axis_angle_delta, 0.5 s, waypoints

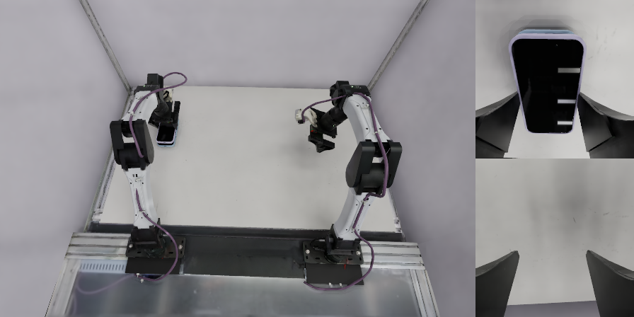R 383 -269 137, 4 39 -92, 100 -10 0, 90. L 499 340 49, 34 0 -94, -1 -100 -1, 75. Camera -168 14 949, 49 2 -87, 3 -100 0

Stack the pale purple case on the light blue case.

right position: 0.0 0.0 0.0; rotation: 0.78 0.62 -0.10 0.1; gripper: 9.0
left position: -0.1 0.3 -2.0; rotation: -0.22 0.97 0.05 2.2; gripper: 5.5
